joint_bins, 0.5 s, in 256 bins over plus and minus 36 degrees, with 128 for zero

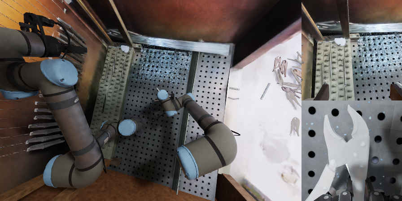R joints 132 -64 119 -145 -89 -240, 293 124 108, -2 -1 -100, -98 -19 2, 21. L joints 109 -107 78 -87 -97 16, 370 546 718, 48 0 -88, 2 -100 1, 87. Camera 186 61 1165, 7 17 -98, 27 -95 -14

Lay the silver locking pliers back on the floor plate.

128 142 130 112 128 128 0 128 128 128 128 128 128 255
